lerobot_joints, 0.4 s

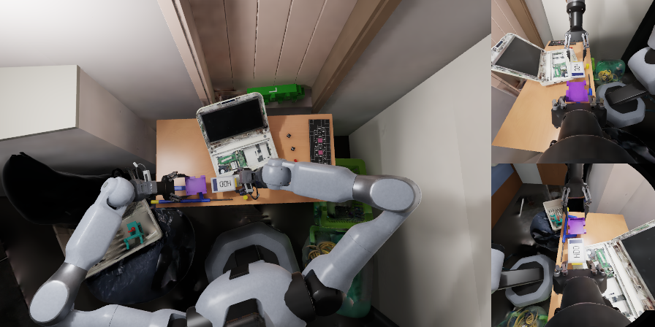R joints -116 -43 69 119 80 -26 -20, 395 -65 83, 14 48 -87, 98 -21 4, 60. L joints 135 34 -86 -95 -52 1 54, 437 108 87, -10 -65 -76, -98 20 -5, 71. Camera 284 -81 1363, 13 -4 -99, -31 -95 0
{"right_j1.pos": -116.4, "right_j2.pos": -43.2, "right_j3.pos": 69.4, "right_j4.pos": 118.7, "right_j5.pos": 80.2, "right_j6.pos": -26.2, "right_j7.pos": -20.4, "right_grip.pos": 66, "left_j1.pos": 135.1, "left_j2.pos": 34.1, "left_j3.pos": -85.5, "left_j4.pos": -95.3, "left_j5.pos": -51.6, "left_j6.pos": 0.8, "left_j7.pos": 53.7, "left_grip.pos": 79}

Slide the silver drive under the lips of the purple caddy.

{"right_j1.pos": -116.4, "right_j2.pos": -43.9, "right_j3.pos": 69.5, "right_j4.pos": 118.4, "right_j5.pos": 80.9, "right_j6.pos": -25.9, "right_j7.pos": -19.8, "right_grip.pos": 21, "left_j1.pos": 135.4, "left_j2.pos": 34.3, "left_j3.pos": -85.6, "left_j4.pos": -95.1, "left_j5.pos": -51.6, "left_j6.pos": 0.7, "left_j7.pos": 53.6, "left_grip.pos": 34}
